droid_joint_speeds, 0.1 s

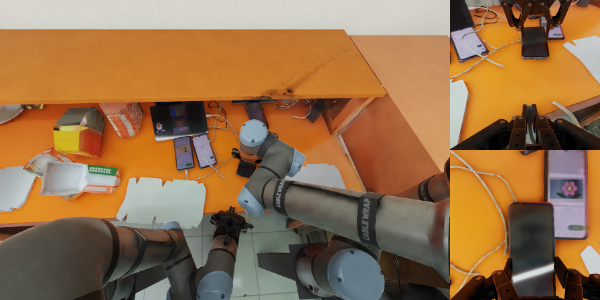R joints -40 -97 -132 -41 78 69, 411 -152 38, 17 -12 -98, -34 -94 5, 64. L joints -155 -116 -145 27 123 -36, 206 -63 42, 70 -22 -67, -31 -95 0, 10. Camera 71 -7 759, 48 -5 -87, -6 -100 3

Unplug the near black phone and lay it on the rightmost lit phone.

[0.00, 0.00, 0.00, 0.00, 0.00, 0.00, 0.27, 0.00, 0.00, 0.00, 0.00, 0.00, 0.00, 1.00]
